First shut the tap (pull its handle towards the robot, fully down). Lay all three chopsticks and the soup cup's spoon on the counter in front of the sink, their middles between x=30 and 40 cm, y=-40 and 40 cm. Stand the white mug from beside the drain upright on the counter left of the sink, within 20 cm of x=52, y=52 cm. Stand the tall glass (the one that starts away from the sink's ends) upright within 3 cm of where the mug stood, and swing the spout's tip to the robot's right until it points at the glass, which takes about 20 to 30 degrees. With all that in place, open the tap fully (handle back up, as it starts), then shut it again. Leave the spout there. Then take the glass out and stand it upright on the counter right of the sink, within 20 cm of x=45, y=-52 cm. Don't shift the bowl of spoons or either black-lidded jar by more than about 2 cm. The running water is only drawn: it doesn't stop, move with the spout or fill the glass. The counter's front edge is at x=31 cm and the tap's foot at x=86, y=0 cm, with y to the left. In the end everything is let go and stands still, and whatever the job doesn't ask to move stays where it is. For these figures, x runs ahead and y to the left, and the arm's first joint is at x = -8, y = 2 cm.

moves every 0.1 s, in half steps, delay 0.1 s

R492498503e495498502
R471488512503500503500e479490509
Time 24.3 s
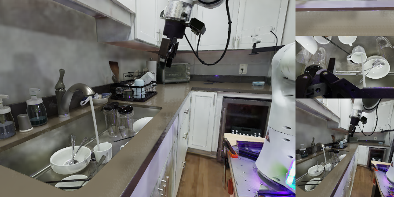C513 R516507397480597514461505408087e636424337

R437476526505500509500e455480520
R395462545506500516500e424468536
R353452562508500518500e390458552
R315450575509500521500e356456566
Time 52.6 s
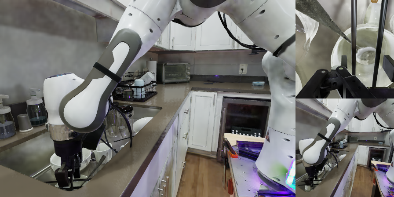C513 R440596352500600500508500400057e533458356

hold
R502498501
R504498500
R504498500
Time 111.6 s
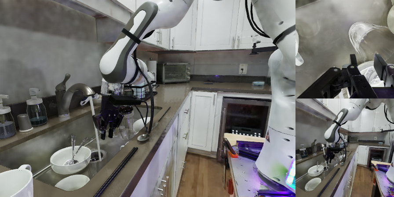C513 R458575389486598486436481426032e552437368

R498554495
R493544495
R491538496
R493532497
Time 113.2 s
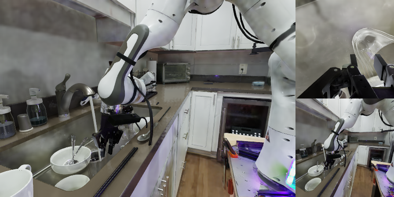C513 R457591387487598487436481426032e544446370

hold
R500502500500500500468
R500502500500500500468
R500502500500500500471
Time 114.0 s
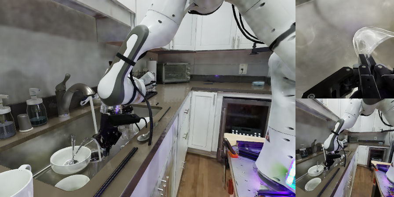C513 R457592387486598487436481426006e544446370

R502476501501500498494
R502452501
R501410507
R504372512
R508364534
R513374553
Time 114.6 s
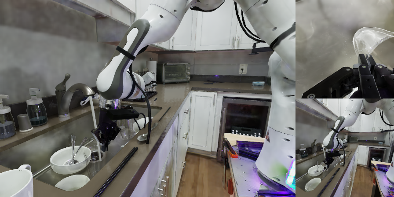C513 R455584388485598486436480426006e546444370

R518408572504500495494
R521440585505500493494
R521466591505498493494
R515480593503498493494
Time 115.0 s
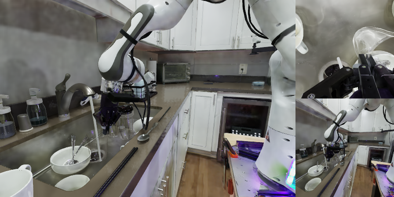C513 R456572398485598487435480426006e552438370

R507492592503496493494
R498500592505496493494
R490512591505496493494
R487520590504498495494
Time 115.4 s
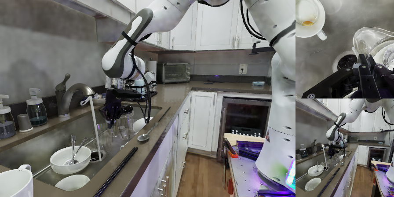C513 R457572412486598488435482426006e551441375

R483530584502498494494
R482538579502498494494
R485544561502496494494
R485548546502496494494
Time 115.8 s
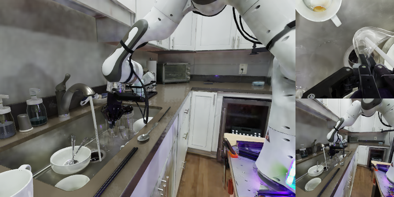C513 R455578423487598489435483426006e547447380

R491532527502496494494
R491528516504496495494
R494522510
R495518511
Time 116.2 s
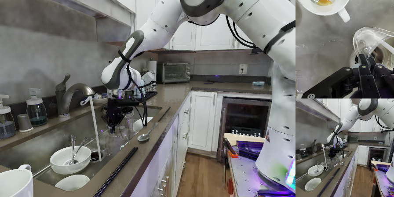C513 R455586427488599488435483426006e544453383

R494510510
R494508510
R494506510
R494506508
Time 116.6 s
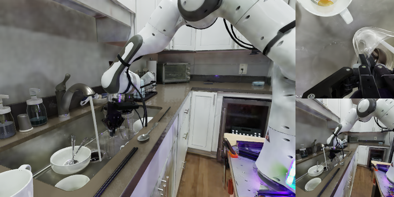C513 R455590427489599488435484426006e542456384

R494506508
R494506508
R492506508
R493502506
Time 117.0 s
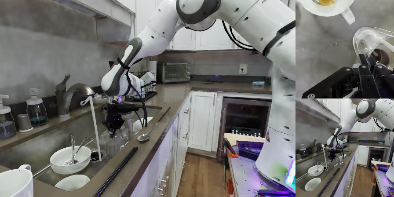C513 R455593427489599489435484426006e542458384

R496502505
R498502506
R498502506
R498502506
R498502506
R500502504
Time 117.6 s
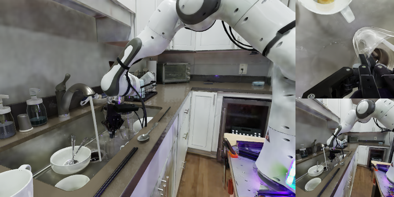C513 R454593427489599489435484425006e541458384

R500502504
R501502503
R503502503
R504502502
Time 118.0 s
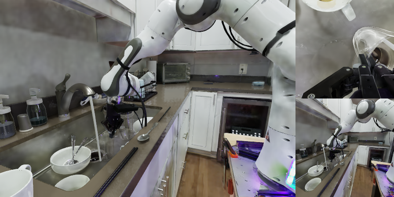C513 R454593428489599490437485424006e541458384

R504502502
R504502502
R504502502
R502504501498502499526
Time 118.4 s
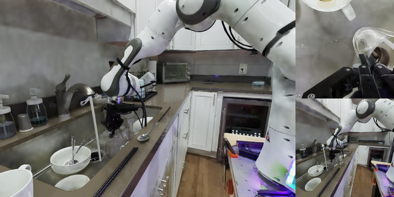C513 R454593428489599490436485424006e541458384

R502506501500502500526
R502502501500500500525
R500492500500500500515
R501458503500500500506
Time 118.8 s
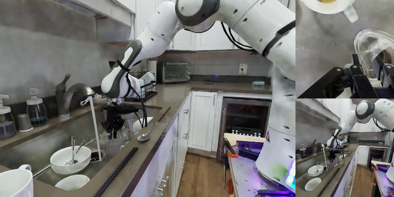C513 R454595428490599490436486425029e541459385

R502428505
R509384504503498503500
R519348497504496506500
R534322482510494508500
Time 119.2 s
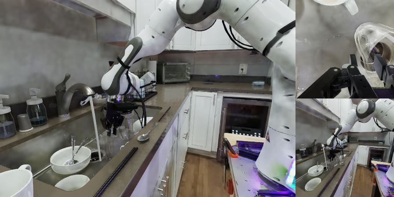C513 R453589431487599493436486424032e543456384

R541360474505494504500
R552358463508492506500
R556358460511490509500
R556342460517490511500
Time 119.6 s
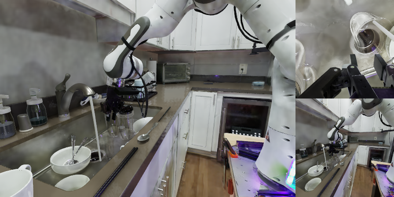C513 R453569431483598498439487422032e551444379

R544328458520488515540
R538368460512492512540
R531370457514492512540
R509376458516490513532
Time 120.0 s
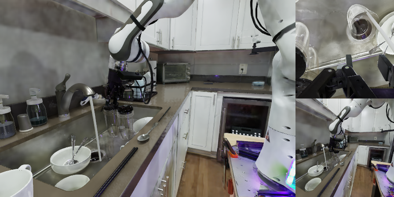C513 R455548428476597505444491418048e561432372

R485368457518490514522
R465370453517490516513
R456378454515490515500
R447406461516492513500
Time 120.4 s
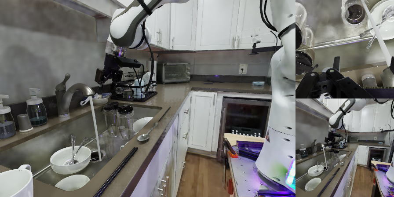C513 R450531424469594513449495414076e568427367

R440428468514492512500
R428460476512494512500
R423484483511494509500
R438498492508496508500
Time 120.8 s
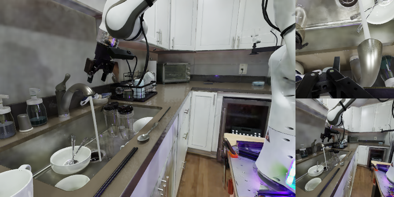C513 R441521419462590519452498412076e568426364

R445518501507496505500
R456526508
R461526510
R468518508
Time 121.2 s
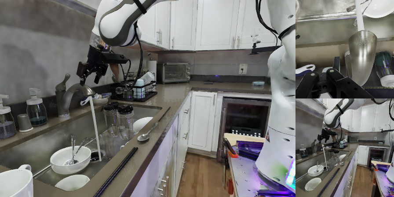C513 R433525418459589521454500411076e563429365

R473512508
R480508507
R482506506
R485504505
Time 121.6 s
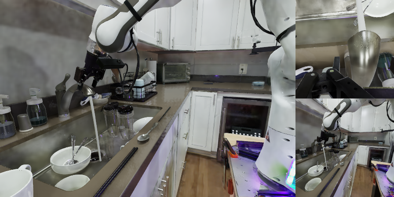C513 R430529419459589521454500411076e559432367

R487504505
R487504505
R487504505
R490498504
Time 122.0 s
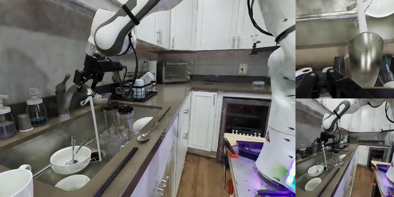C513 R428532420459589521454500411076e556434367

R492494503
R495488502
R496486500
R497486501
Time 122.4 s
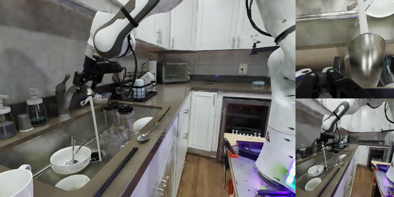C513 R428533420459589521454500411076e556435368

R497486501
R498488499
R501490498
R502494496
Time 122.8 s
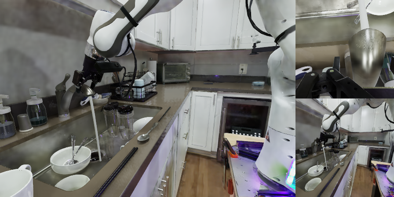C513 R427532421459588522454500411076e556435368

R504496495
R504498495
R506498496
R505498498
R505498498
R505498498
R506500496
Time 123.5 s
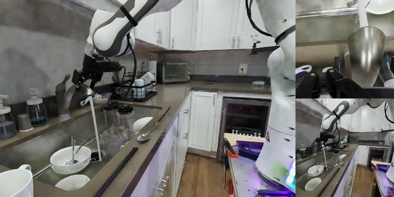C513 R427531420458588522454500411076e556434367

R506502496
R505502498
R503502497
R503502497
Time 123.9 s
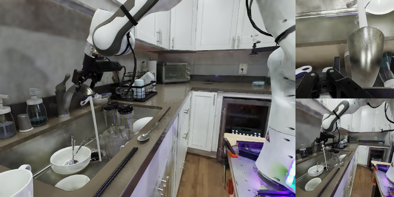C513 R427531420459589521454500411076e556434367

hold
hold
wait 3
R508500516502494501500
R516500535502490501500
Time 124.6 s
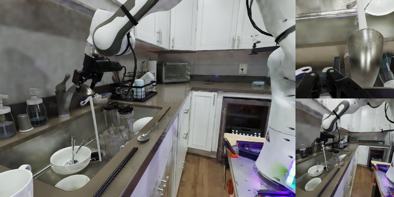C513 R428532420459589521454500411076e556434368

R522500552501482503500
R521498563499476502500
R516498565501468503500
R511498561501468503500
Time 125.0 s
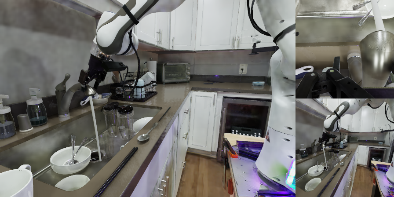C513 R431532426458589517462500407076e558434371

R504498552501472503500
R498498542499474502500
R490498535499478502500
R484498532499482502500
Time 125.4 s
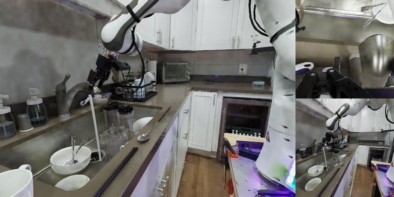C513 R434532433456589512476501403076e560434376

R482500534499484502500
R480502528498488504500
R478504532498490504500
R479506535498490504500
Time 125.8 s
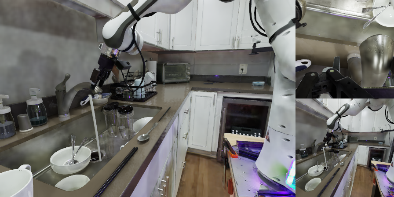C513 R435531435455589508484501401076e561434378

R479506535499488502500
R478506532499492502500
R478506528
R478506521
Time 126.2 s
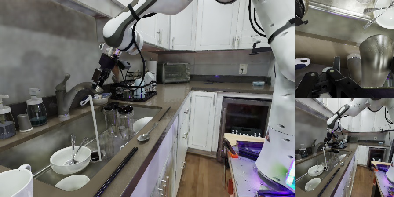C513 R435531437455589506489501401076e561435380

R477506519
R477504519
R482504518
R485502515
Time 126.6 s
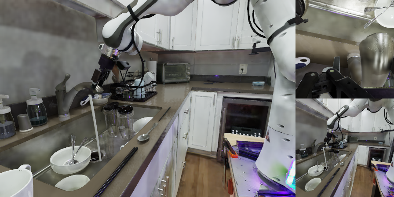C513 R434531438455589505489501401076e560436381

R492500510
R497498503
hold
R503496497
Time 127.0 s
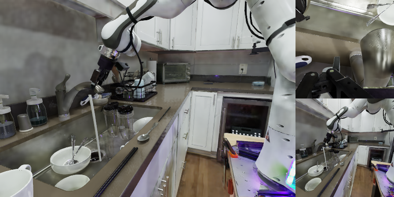C513 R432532440454588505489500401076e559438383

R504498495
R506498496
R506498496
R506498496
R505498498
R505498498
R505498498
R515478489
R526458480
R525424471502504510500
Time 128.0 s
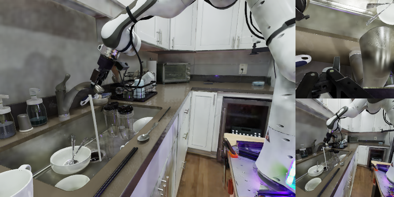C513 R432531440454588505489500401076e560437382

R523400466505510519500
R504400469507516531500
R488412476510522539500
R467438480510524543470
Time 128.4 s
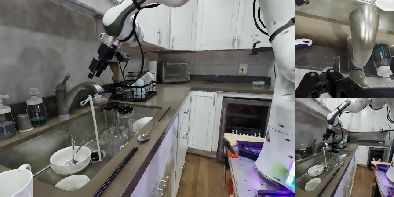C513 R432516437445583509487502401076e565432377

R449460481511526546470
R434474481509526547473
R424482479509526547483
R419500486509526547493
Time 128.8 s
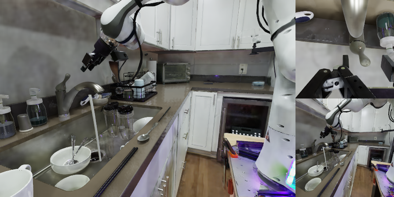C513 R423507433428566522475504403045e564431374

R416516493508528549500
R424534505506524542500
R431540515505520535500
R438536524504516528500
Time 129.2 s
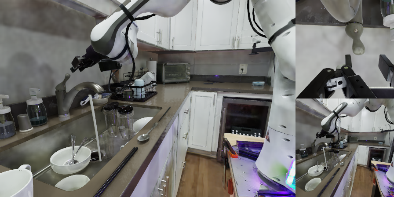C513 R414509430420551531466503406046e557436375

R448524526503514523500
R453514524501510518500
R458508522501508513500
R462506519500506511500
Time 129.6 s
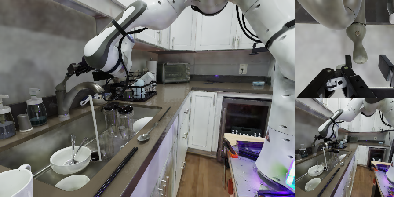C513 R409513431418545535462502408046e550443378

R466504518501506509500
R469506517499506508500
R469510517500506506500
R470512516500506506500
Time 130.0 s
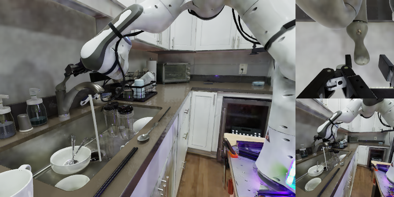C513 R406514433417543535461501408046e547446379

R475510513500506506500
R480508511500504506500
R485506509498504504500
R487504510498504504500
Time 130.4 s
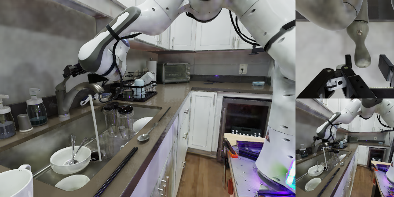C513 R404515434417542536461501408046e546448379

R488504508498504504500
R488506508
R489506506
R492504503
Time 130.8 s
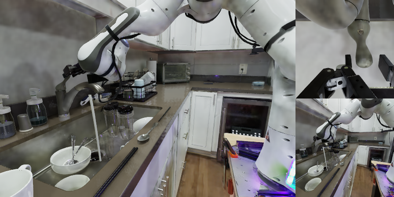C513 R403515434417542536460501408046e545449379

R495502502
hold
R502496501
R504496502
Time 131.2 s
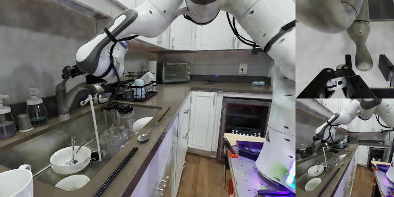C513 R402516435417542537460500409046e544450379

R504498500
R504498500
hold
hold
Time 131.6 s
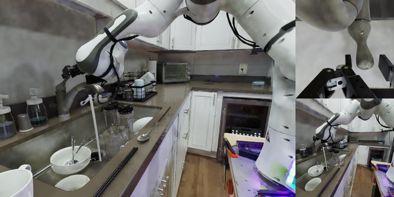C513 R402515435417541537459500409046e544450379

R503502499
R503502499
R503502499500500500460
R503502499500500500460
R501502498500500500460
R501504498500500500467
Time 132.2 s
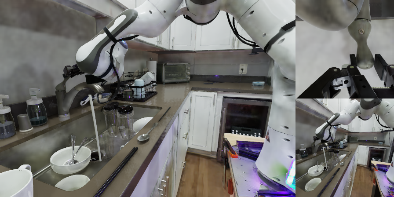C513 R402515435417541537459500409029e544450379

R501504498500500500474
R503504499500500500474
R503504499500500500474
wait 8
R494496504
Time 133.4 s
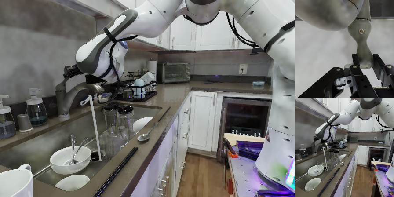C513 R402515435417541537459500409026e544451379

R485490509
R476482516
R467476521502500501490
R456472527
R449468533501498503490
R444468535
